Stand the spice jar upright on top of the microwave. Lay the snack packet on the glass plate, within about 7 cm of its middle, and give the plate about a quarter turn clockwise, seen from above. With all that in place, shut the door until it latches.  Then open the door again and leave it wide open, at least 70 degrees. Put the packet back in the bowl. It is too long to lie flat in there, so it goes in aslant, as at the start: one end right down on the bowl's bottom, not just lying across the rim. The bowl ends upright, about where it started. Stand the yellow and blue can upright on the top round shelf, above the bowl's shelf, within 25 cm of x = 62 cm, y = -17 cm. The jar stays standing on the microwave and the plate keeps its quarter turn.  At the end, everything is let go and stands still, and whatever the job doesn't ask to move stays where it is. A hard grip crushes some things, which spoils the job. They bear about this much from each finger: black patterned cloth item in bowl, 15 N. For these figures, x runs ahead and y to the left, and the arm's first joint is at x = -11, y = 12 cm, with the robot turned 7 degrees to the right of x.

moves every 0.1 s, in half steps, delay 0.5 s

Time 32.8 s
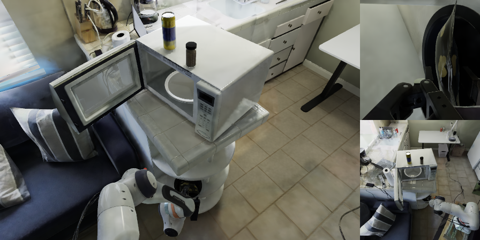C549 R510840406526547585487588455039e452701337

R502498497
R502500497
hold
hold
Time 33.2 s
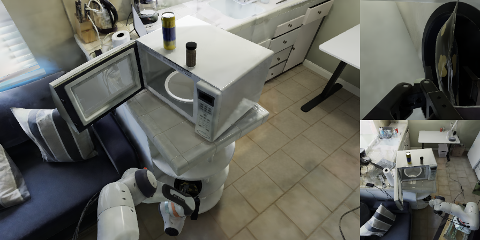C549 R509840406524548585487588454039e452700337

hold
hold
hold
hold
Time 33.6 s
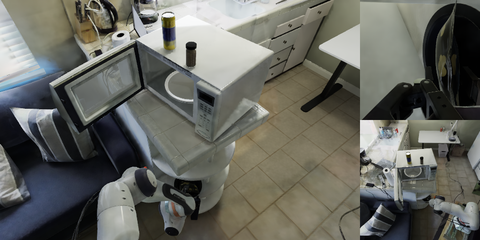C549 R510839406525548584487588454039e452699338

hold
R500498503501500498480
R500498503501500498480
R500498503501500498483
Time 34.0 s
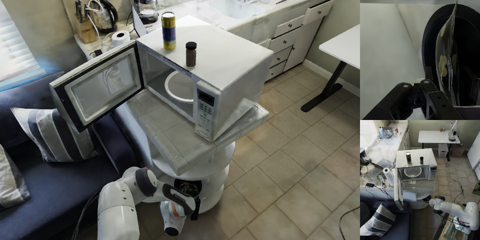C549 R509840405525548584486588454039e452699338

R502498501501500498493
hold
hold
R501474496507500501500
R502448491513500500500
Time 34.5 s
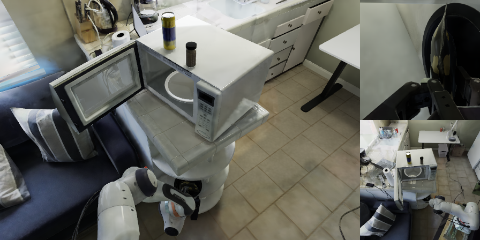C549 R509840406525548584486588454022e452699338

R502420478522500502500e458466502
R503400467528502504500e446460501
R499418469522502504500
R497444475512502504500
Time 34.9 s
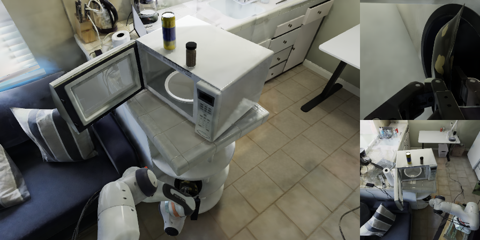C549 R509839406525548584486588454019e452699338

R495466486506502502500
R498474496
R503478500
R503482500
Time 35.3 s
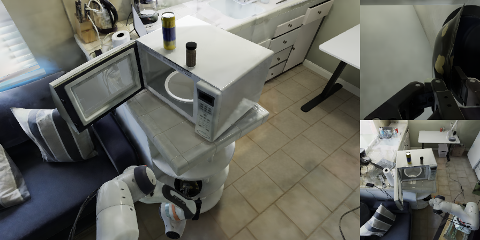C549 R510831404524539589487592463019e451696339

R503486500
R501492498
hold
hold
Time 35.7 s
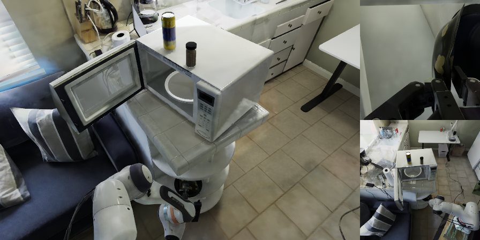C549 R510827402524537590486593466019e447693339

hold
R504504501
R502504501
R502504501
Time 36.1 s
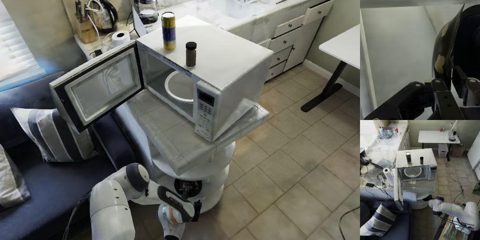C549 R510825402524536590485593467019e445693338

R502504501
R502504501
R502504501
R502504501
R502504501
R502504501
R500504503
R500504503
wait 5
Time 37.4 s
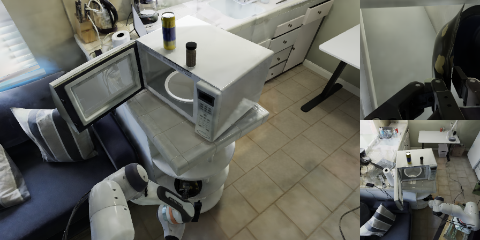C549 R510825402524536590486593467019e445693338

hold
hold
R467490484500510500500
R434480471500518500500
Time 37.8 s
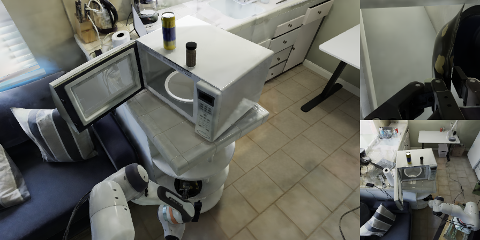C549 R510825402524535590485593467019e445694338

R387466450500532500500
R350448436498540499500
R327434423494544498500
R320426415491546498500
R326416417491546498500
R336408420490544500500
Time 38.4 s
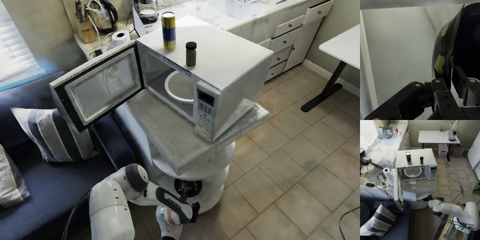C549 R507826401529534589483594470019e443692338

R353386441491536498500
R367366459494528498500
R387344482494516498500
R400330498494508498500
